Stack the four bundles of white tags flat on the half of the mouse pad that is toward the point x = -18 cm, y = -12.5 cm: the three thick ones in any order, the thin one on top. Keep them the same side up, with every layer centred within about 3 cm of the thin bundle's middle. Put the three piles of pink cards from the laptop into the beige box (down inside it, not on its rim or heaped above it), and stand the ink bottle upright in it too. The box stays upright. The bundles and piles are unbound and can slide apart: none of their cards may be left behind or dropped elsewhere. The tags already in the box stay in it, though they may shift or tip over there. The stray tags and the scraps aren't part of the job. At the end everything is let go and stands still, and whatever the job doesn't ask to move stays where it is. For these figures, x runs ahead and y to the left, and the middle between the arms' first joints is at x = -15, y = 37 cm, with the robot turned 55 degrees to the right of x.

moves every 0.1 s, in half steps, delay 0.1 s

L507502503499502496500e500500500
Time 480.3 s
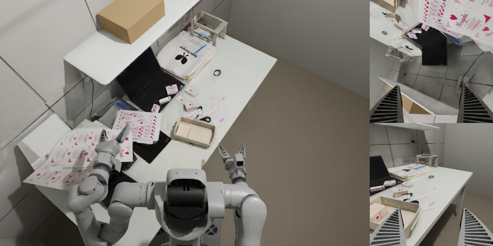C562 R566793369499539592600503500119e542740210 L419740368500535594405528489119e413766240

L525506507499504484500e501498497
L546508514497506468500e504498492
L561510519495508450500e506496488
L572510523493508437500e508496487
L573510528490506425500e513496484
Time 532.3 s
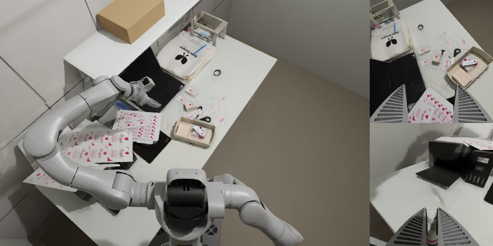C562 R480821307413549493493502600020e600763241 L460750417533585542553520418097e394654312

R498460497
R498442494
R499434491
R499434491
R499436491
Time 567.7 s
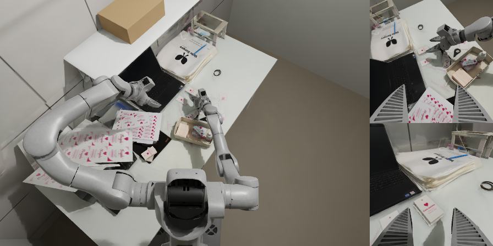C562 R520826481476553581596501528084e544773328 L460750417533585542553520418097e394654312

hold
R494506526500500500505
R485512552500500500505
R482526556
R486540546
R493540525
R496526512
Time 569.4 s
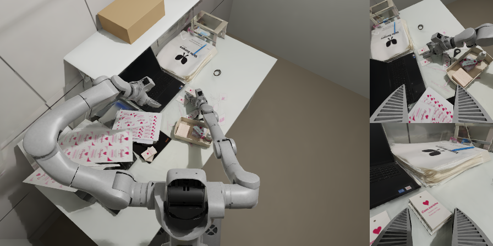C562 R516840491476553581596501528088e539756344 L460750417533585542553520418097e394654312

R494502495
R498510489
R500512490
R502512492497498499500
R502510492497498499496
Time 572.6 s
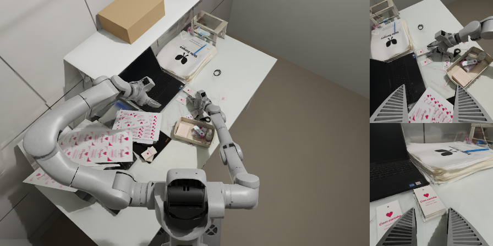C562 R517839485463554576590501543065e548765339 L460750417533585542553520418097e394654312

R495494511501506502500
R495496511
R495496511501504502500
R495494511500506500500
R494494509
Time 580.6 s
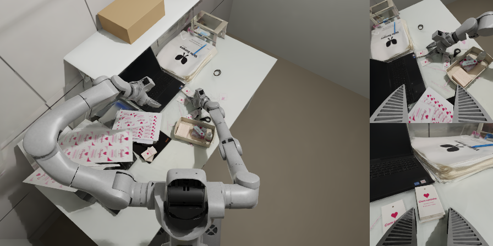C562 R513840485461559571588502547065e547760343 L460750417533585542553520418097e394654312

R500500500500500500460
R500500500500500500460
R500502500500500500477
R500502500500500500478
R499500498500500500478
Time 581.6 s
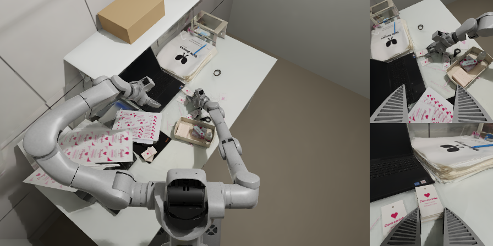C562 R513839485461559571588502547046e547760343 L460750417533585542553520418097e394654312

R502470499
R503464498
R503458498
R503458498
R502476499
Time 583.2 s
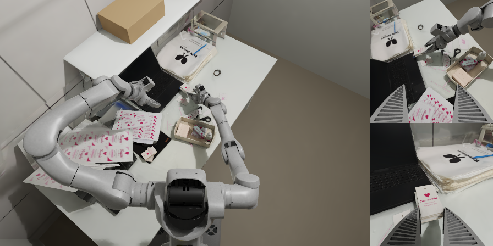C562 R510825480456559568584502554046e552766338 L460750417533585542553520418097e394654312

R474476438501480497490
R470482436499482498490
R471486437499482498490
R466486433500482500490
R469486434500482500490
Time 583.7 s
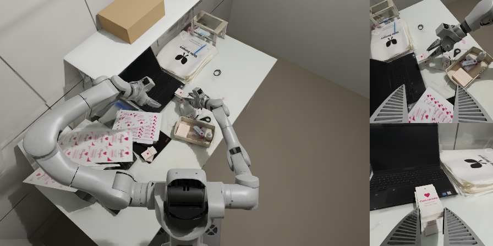C562 R502819465445559560574502567046e560772332 L460750417533585542553520418097e394654312

R466490433500482500490
R467488435500482500490
R466490433499482498490
R466490433501482497490
R466490433500482500490
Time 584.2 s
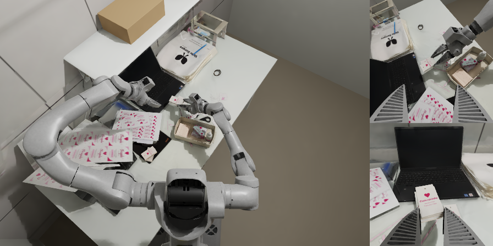C562 R494815450438559551564502577046e565776326 L460750417533585542553520418097e394654312

R466492433500482500490
R466494433500482500490
R465492432500482500490
R467494435499482498490
R466494433499482498490
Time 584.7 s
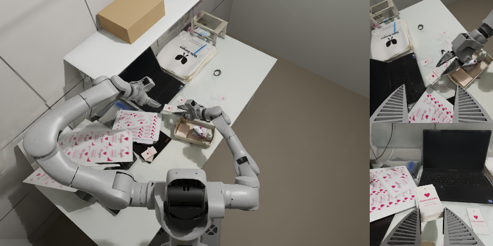C562 R486813434430559541551502586046e570778322 L460750417533585542553520418097e394654312

R466492433500482500490
R466494433500482500490
R466496433500482500490
R464494433502480499490
R464496433502480499490
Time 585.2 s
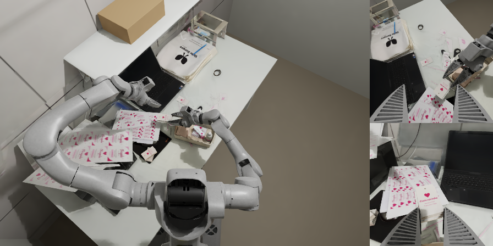C562 R476811416424559528536502593046e574779319 L460750417533585542553520418097e394654312

R465494434500482500490
R465496434500482500490
R465498434500482500490
R465498434501482502490
R464500433501480502490
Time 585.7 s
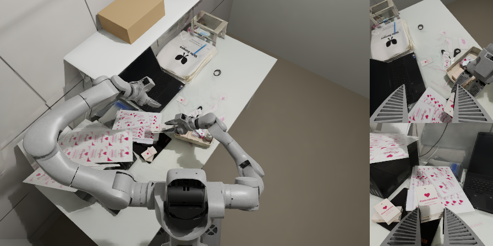C562 R468810400421559516521502598046e576779317 L460750417533585542553520418097e394654312

R465502432500480500490
R465502434502482499490
R464502437503482501490
R465506439503482501490
R469520444502482499490
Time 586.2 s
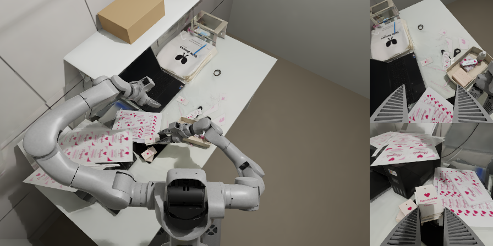C562 R460812384419559503506502600046e576780315 L460750417533585542553520418097e394654312

R471532447502480499490
R474536455503482501490
R481538472501490502490
R487542485
R493542493
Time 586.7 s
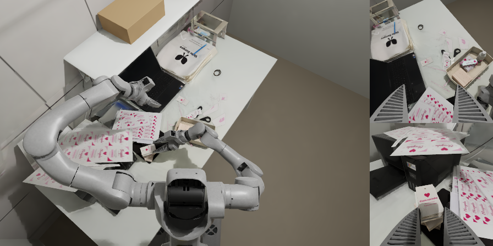C562 R454821372420559493493502600046e576781313 L460750417533585542553520418097e394654312

R495536496
R497528499
R497522499
R497516499
R497512499
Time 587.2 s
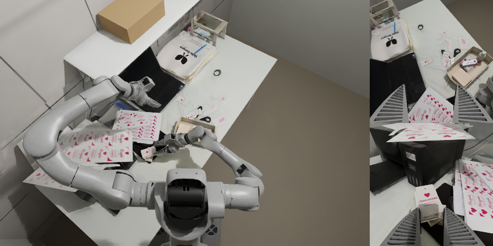C562 R454827371420559493493502600046e575782311 L460750417533585542553520418097e394654312

R496508501
R496506501
R496502501502500499514
R498502501502500499513
R498500501503500501512
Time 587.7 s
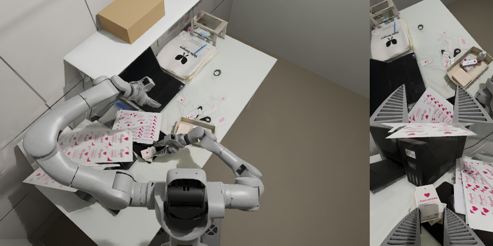C562 R454829371420559493493502600051e575782311 L460750417533585542553520418097e394654312

hold
hold
hold
hold
R500492500
R500482500
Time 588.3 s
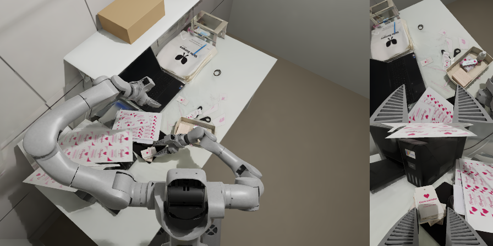C562 R453828371420559494493501600057e575782311 L460750417533585542553520418097e394654312

R500468500
R502456503
R501450504500500500514
R501450504500500500514
R499468503500500500508
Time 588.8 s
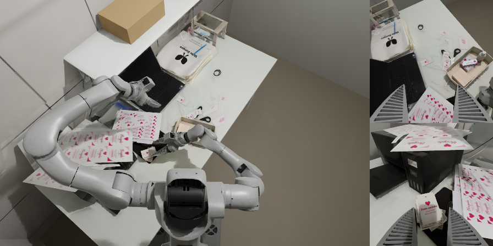C562 R453821371420559494493501600067e576781312 L460750417533585542553520418097e394654312

R501486502
R501496502
R501496502
R501496502
R501496502
R501498502
hold
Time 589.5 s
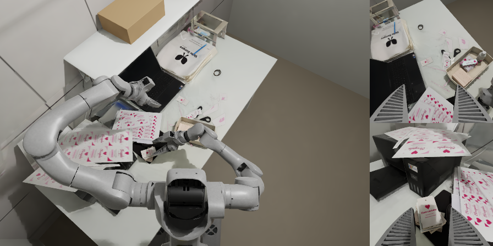C562 R453818371420559494493501600070e575781314 L460750417533585542553520418097e394654312

hold
R505500525500504500500e495498506
R520500593503518498500e484496519
R542498675508534494500e469492533
R572496739512548492500e454486546
R601494768510558493500e445480555
R626498765505562494500e439472559
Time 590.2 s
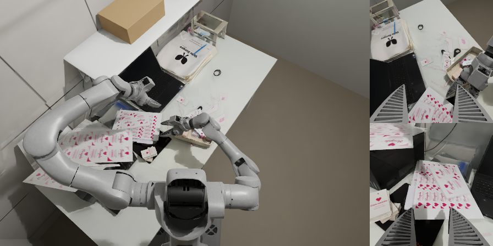C562 R466817410424562518520495598070e569778321 L460750417533585542553520418097e394654312

R640506736498562494500e435466561
R636518688492558496500e438462557
R621532638487550499500e442462550
R594542591486540500500e451464541
R562540552486528500500e461470532
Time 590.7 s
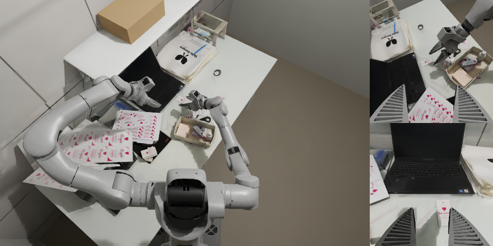C562 R501822460445567549565497576070e556771334 L460750417533585542553520418097e394654312

R531526525490516500500e475480520
R507510510497506499500e488490508
R499502503
hold
hold
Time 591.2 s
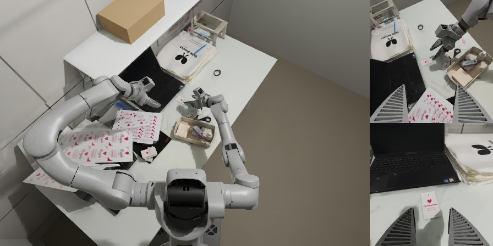C562 R508826465450570551572501569070e551767338 L460750417533585542553520418097e394654312

hold
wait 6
R479506519500500500490
R463514538500500500490
R467502530500498500495
R476508521
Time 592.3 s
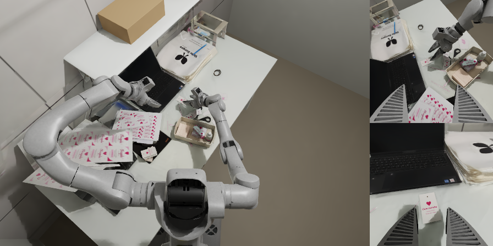C562 R504829469451570551573501569060e548763340 L460750417533585542553520418097e394654312

R482524520
R482528517
R486514512
R491510508
R495512506
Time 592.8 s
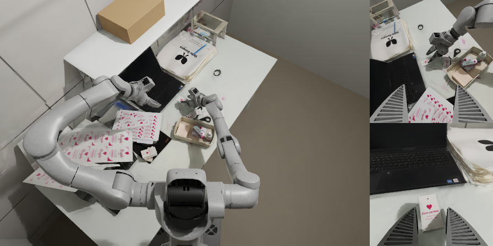C562 R501836472450571551572501569060e545757345 L460750417533585542553520418097e394654312

R496512505
R499508506
R499504506
R498504504
R498502504
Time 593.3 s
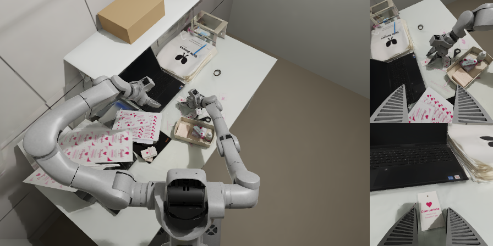C562 R501839472450571551572501569060e544755346 L460750417533585542553520418097e394654312

R498502504
R499502506
R498500504
hold
R500500500
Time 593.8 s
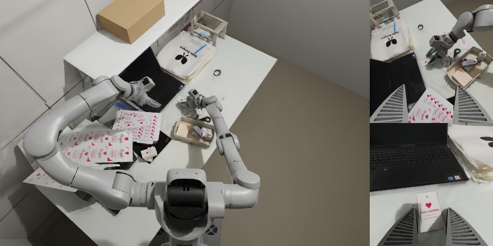C562 R500840473450570551572500570060e543753347 L460750417533585542553520418097e394654312

R500500500
hold
R499494503
R499496503
R499496503
R499496503502500499463
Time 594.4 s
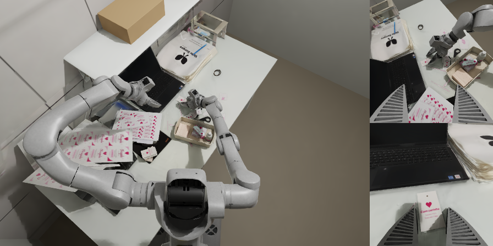C562 R501841472450570551572501569060e543753348 L460750417533585542553520418097e394654312

R499496503503500501463
R501504497500500500481
R504508495499500498505
hold
hold
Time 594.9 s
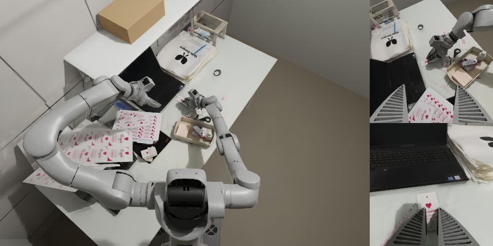C562 R500840473450570551572500569022e543754347 L460750417533585542553520418097e394654312

hold
hold
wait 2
R500490500
R498482501499500503500
R498468501
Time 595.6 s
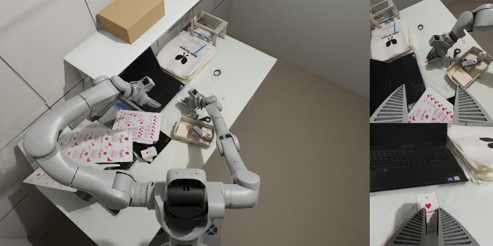C562 R500839473450570551572500569022e543754347 L460750417533585542553520418097e394654312

R500460500
R502454499
R502456499
R500476500
R500492500
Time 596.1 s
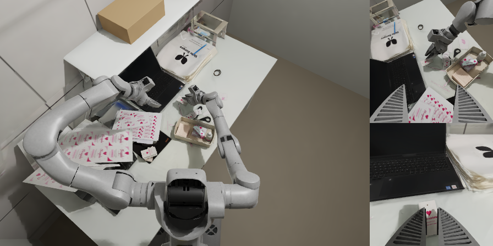C562 R500829473450569551572501569022e545758345 L460750417533585542553520418097e394654312

hold
hold
R511492488500500500540
R519484478500500500540
R522488475500500500527
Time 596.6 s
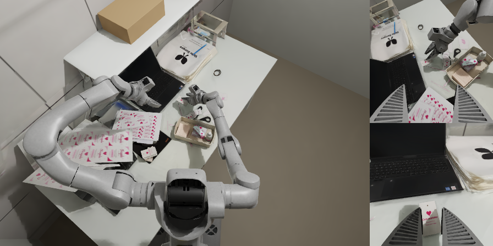C562 R501827472450569551572501569049e546759344 L460750417533585542553520418097e394654312

R519498478500500500508
R516502481
R514504485
R512504489
R510502490
